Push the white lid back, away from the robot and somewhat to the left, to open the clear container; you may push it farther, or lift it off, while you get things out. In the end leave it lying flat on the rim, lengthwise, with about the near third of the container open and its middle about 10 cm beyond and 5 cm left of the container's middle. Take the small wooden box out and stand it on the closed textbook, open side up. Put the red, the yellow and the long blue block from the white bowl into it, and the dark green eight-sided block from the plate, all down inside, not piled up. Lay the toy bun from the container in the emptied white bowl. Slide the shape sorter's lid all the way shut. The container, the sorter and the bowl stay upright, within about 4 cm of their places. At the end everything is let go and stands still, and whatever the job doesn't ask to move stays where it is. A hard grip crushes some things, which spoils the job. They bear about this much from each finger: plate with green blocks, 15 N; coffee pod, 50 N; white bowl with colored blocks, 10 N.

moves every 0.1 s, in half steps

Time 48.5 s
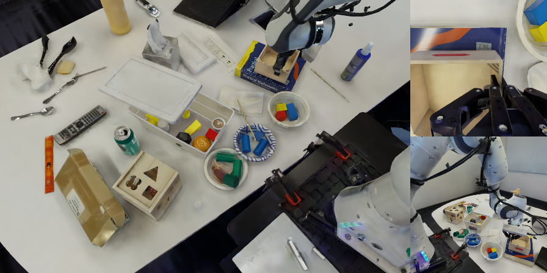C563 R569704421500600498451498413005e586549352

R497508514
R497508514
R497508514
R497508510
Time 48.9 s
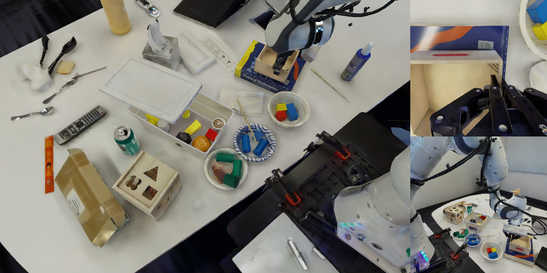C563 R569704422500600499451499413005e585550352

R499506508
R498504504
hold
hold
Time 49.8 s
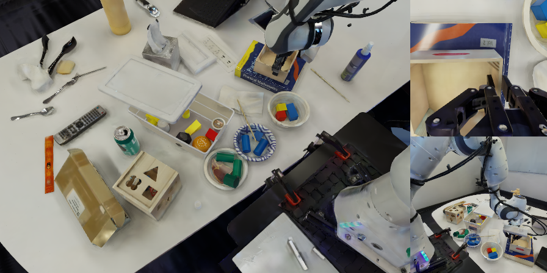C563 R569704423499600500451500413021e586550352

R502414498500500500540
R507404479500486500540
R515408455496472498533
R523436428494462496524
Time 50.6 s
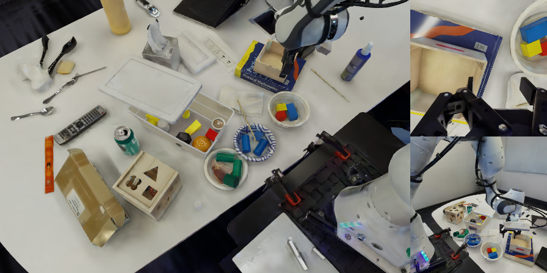C563 R572693415499600500480500402069e591539345

R537508397500450496500
R528502420500464498500
R526510420500470498500
R527516422502474498500
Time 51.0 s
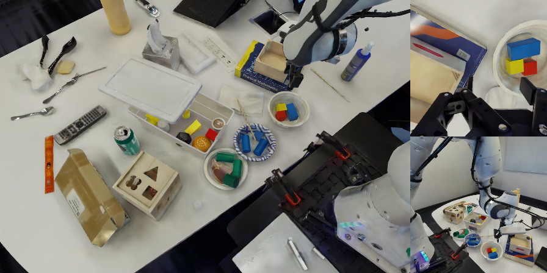C563 R575697404499600499499499400069e593538344

R528520420502476498500
R525514432500482498500
R526514440500484498500
R525512450502484498500
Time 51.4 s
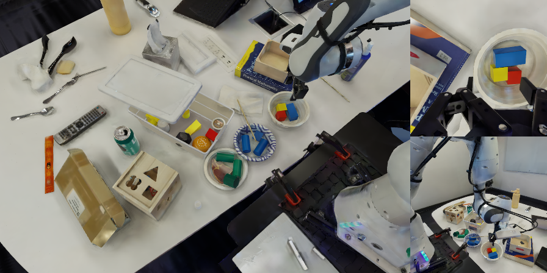C563 R577701396499600499508499400069e594538344

R525514454502486498500
R523514458500488498500
R519512463500490498500
R518510469500490498500
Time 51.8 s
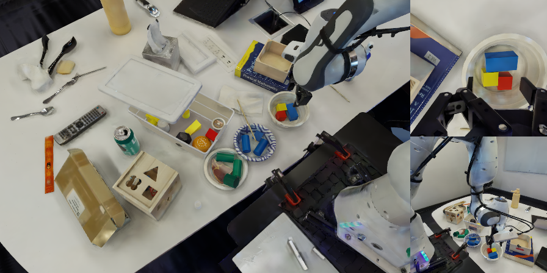C563 R579703391499600499513500401069e594539345

R516508471502492498500
R516508473502492498500
R516508473500492498500
R514506473500494496500
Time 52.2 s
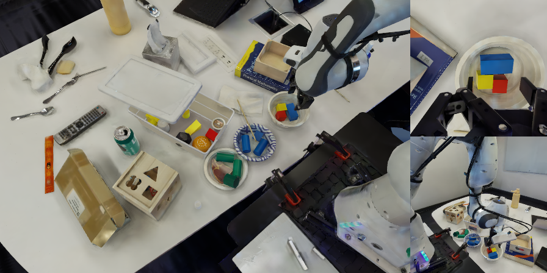C563 R580705389499600500516500401069e594539346

R513502479500494496500
R511500483
R509498487
R507498487
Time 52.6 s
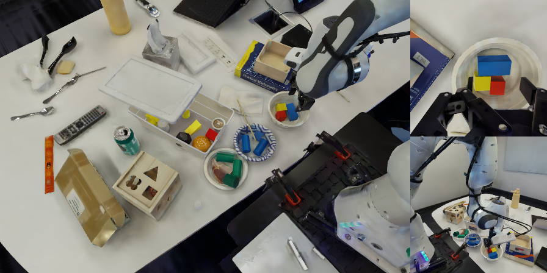C563 R581705388499600499517500402069e594540346

R507496487
R507496487
R505496490
R503496492
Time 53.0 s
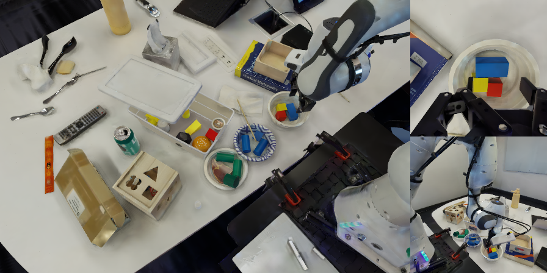C563 R581706387500600499520499402069e593540346

R500494496
R500494498
R500494500
R500494500
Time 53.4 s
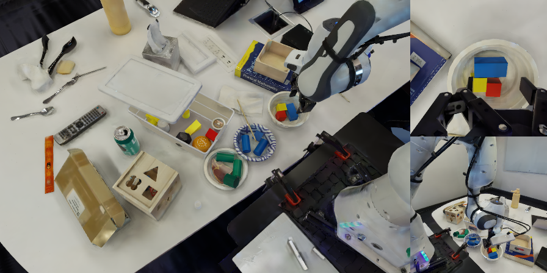C563 R581706386500600500519500402069e593540345

R500494500
hold
hold
hold
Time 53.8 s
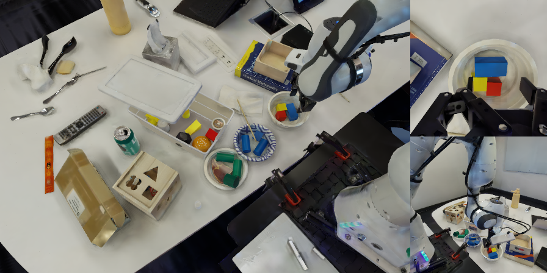C563 R581705386500600500519500402069e593539345

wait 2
R504506504
R506510506500496500500
R506524506
R506536506
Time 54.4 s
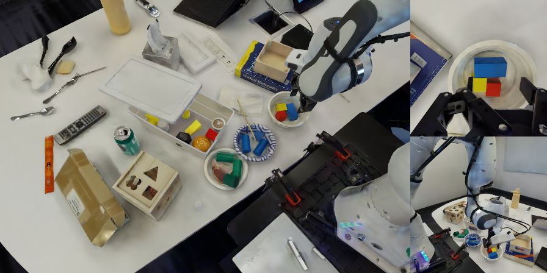C563 R582705386501600500519500402069e593539345

R504544506
R501542510
R499542514
R497540516
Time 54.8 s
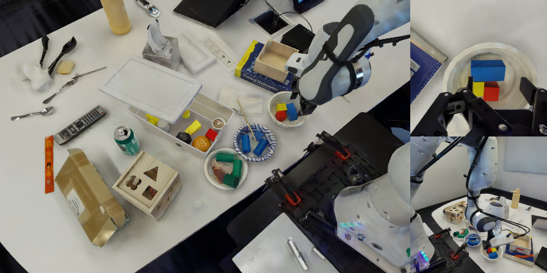C563 R583708385501600499519499402069e593541347

R497538516
R497540516
R499540514
R499538514
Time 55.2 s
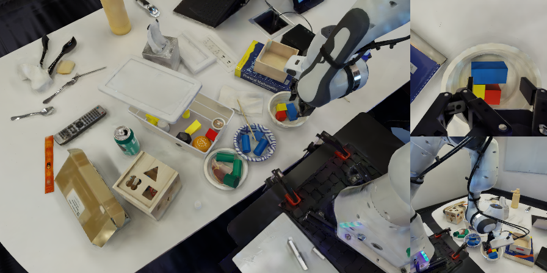C563 R582711385501600499520499402069e592544349

R499532514
R499526514
R497522516
R497520514
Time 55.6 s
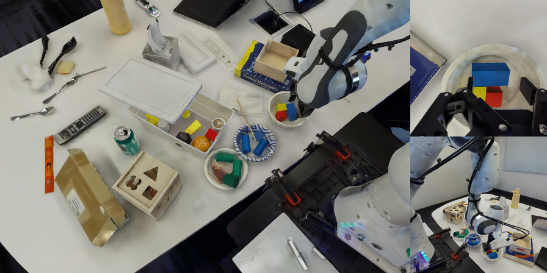C563 R582713386500600500520499402069e592546350

R499518512
R499514508
R500508504
hold
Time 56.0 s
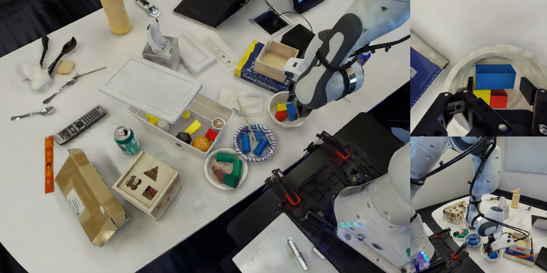C563 R582715387500600500520500402069e591548352

hold
R500496498
R500496498
R500496498
R502496498
R502496498
R502496498
R502496498
R502496498
R502502498
R500508498
R500514498
R500520498
R500526498
R500528498
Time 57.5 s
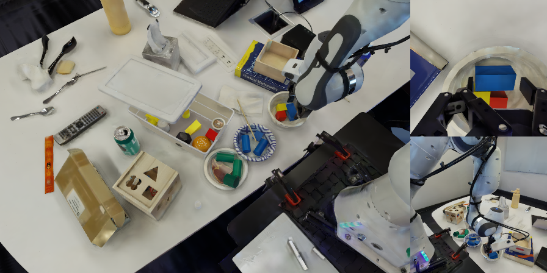C563 R582716387500600500520500402069e591549352

R498526500
R498520504
R498516506
R499514508
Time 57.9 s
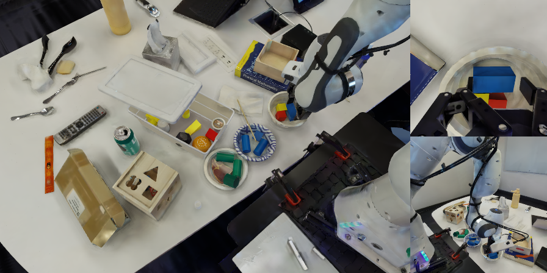C563 R582717386500600500520500402069e591550353

R498512506
R498514506
R498512504
R498510502
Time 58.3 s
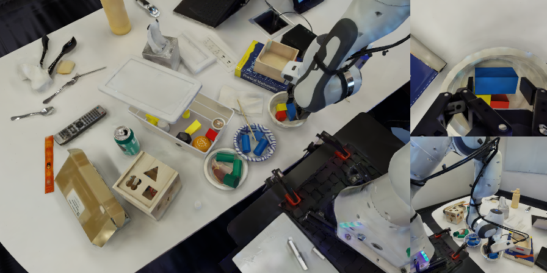C563 R582719387500600500520500402069e591551354

R500506502
hold
hold
hold
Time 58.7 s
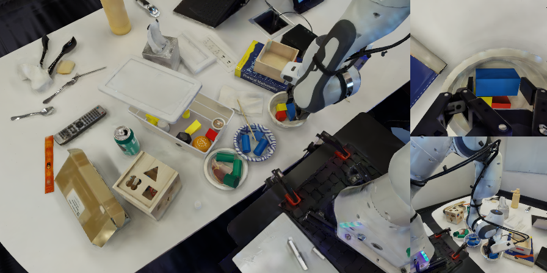C563 R582720387500600500520500402069e590552354

hold
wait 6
R500496498500500500460
R500496498500500500460
R500496498500500500460
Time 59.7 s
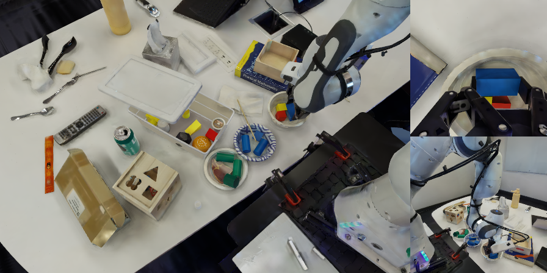C563 R582719387500600500520500402060e590552354

R500498498500500500460
R500498498500500500460
R500498498500500500460
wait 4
R500450498
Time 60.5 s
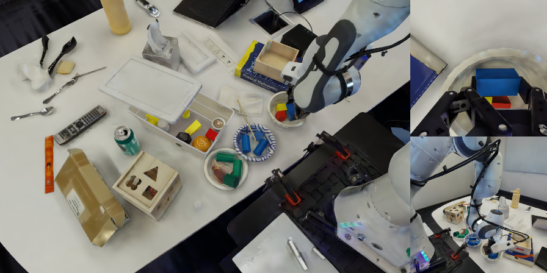C563 R582719387500600500520500402060e591551353

R500402498
R500362504498504500490
R500336506496506500490
R503344536496520500490
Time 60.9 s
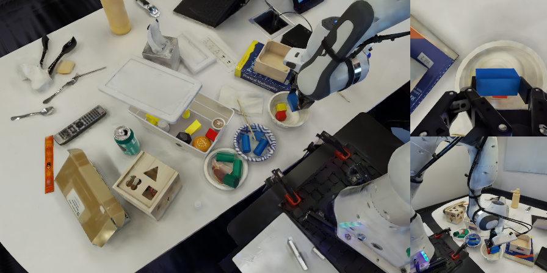C563 R581706389500600501520501402060e593541347

R504364562496534500490
R504412580496542500490
R496454588496546500490
R490488583496540502490
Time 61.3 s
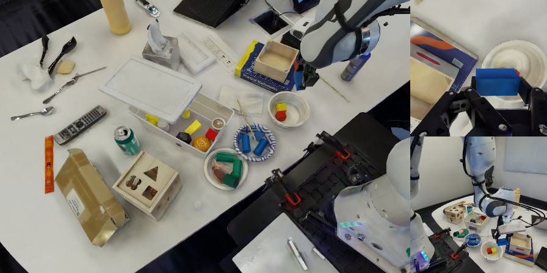C563 R583687401501600502502502400060e597530336

R486510587494542502490
R485520595494544502490
R482526591494540502490
R483528599494540502490
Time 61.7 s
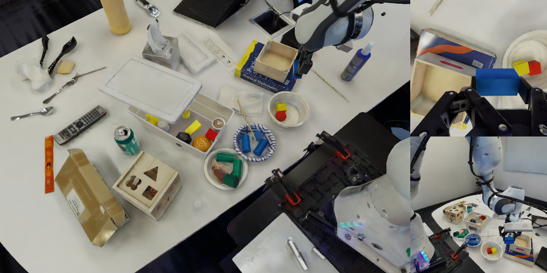C563 R582687413500600502483502401060e597533340

R485528597494540502490
R487528595494540500490
R489526571494530500490
R488526561496526500490
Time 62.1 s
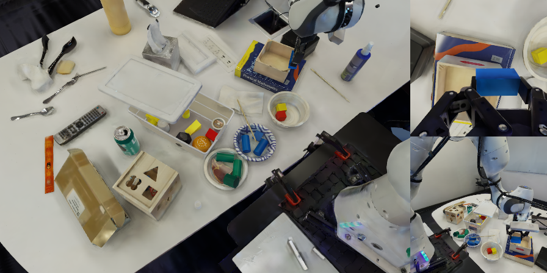C563 R581687423500600502469502405060e595538344

R490524553496524500490
R491522549494522500490
R493522545494520500490
R493520541494518500490
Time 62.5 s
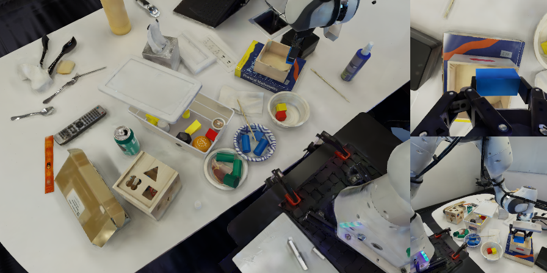C563 R581688430501600502460502408060e594541347

R493520537496516500490
R492520533496516500490
R492520529494514500490
R492520529494514502490
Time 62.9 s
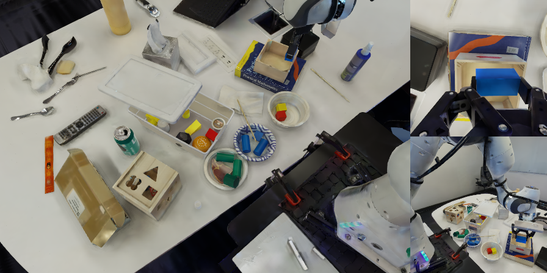C563 R580688433501600502455502411060e594543349

R494520524494512502490
R493520519494510500490
R495520512494508500490
R495518508494506500490
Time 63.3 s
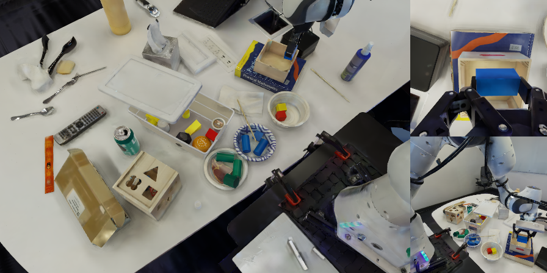C563 R580689435500600502453502412060e593544349

R494518506496506500490
R494516506496506500490
R494516506496504500490
R496512506
